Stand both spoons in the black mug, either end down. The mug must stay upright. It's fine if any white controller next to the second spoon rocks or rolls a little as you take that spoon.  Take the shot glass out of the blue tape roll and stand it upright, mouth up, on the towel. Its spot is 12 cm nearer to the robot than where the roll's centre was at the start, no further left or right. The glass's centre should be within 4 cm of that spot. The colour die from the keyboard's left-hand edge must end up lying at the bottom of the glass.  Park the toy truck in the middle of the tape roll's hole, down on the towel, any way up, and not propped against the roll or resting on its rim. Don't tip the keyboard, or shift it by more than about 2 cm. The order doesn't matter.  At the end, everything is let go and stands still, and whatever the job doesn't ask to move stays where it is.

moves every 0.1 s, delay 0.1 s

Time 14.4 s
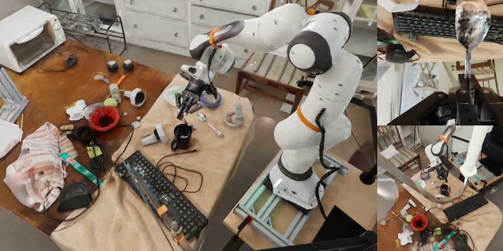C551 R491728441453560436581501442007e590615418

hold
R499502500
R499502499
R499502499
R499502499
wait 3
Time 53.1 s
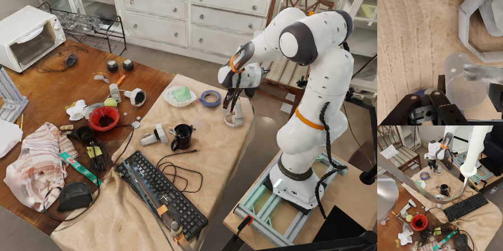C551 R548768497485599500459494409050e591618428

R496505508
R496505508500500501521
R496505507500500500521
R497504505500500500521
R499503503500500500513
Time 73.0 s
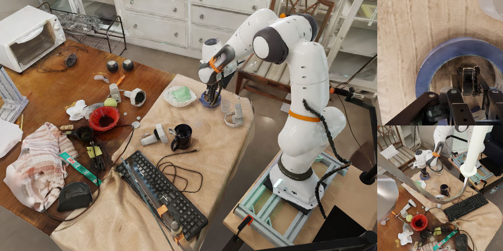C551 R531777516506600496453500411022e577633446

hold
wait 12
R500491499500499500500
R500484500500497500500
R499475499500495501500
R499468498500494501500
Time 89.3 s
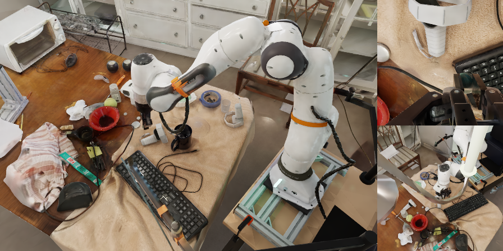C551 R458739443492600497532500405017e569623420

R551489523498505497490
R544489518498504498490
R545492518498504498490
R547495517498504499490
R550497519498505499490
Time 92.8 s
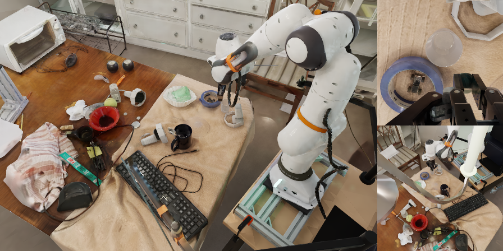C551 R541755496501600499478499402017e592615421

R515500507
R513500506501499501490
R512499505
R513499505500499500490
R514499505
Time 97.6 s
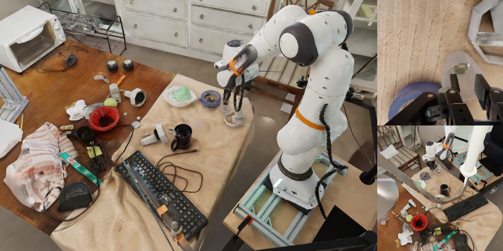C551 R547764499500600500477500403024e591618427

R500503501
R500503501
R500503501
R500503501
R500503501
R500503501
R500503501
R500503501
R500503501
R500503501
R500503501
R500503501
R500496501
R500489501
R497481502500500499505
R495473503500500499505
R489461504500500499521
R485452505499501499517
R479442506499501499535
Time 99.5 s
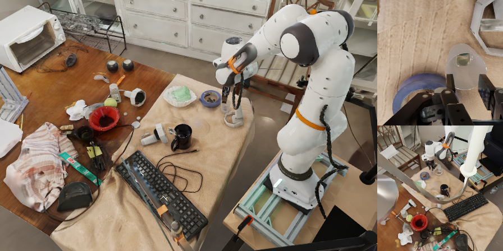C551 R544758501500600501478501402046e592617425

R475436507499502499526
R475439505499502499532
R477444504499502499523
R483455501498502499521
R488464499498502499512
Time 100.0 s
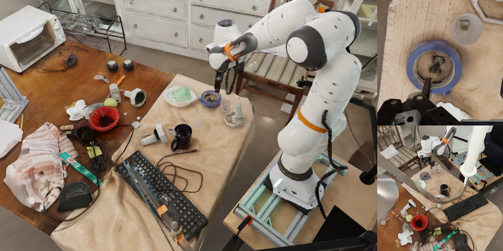C551 R535741505500600502479502402084e593615420

R494476497498502499505
R498483495498503499500
R500488494498503499500
R501489493498503499500
R501489493498502499500
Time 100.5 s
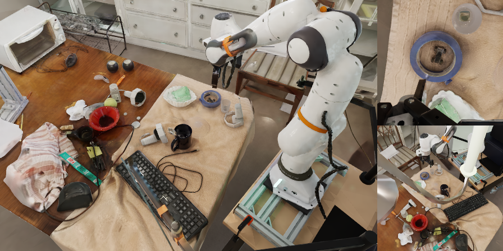C551 R533738506500600502478502402089e593615419

R501489493498502499500
R501489495
R501491496
R501495498
R501498499
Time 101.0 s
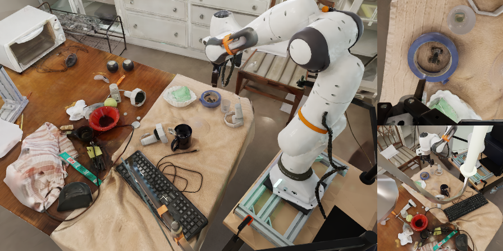C551 R533735504501600500477500403089e594614418

hold
R501503500
R501503500
R501503500
R501503500
R500503500
R500503500
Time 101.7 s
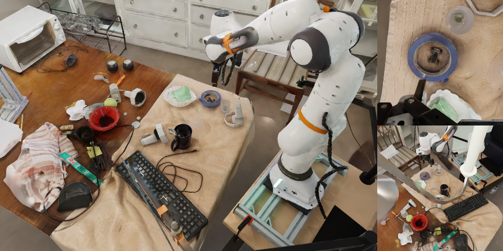C551 R534735504501600500476500403089e594614417

R500502500
R500502501
hold
hold
hold
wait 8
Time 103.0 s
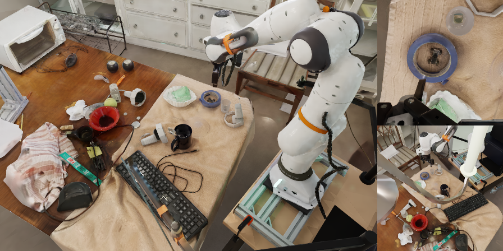C551 R534735504501600500476500403089e594614418

hold
hold
hold
hold
hold
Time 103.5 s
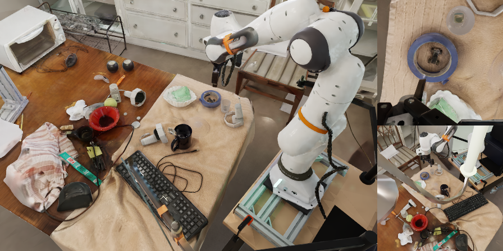C551 R534735504501600500476500403089e594614418

done
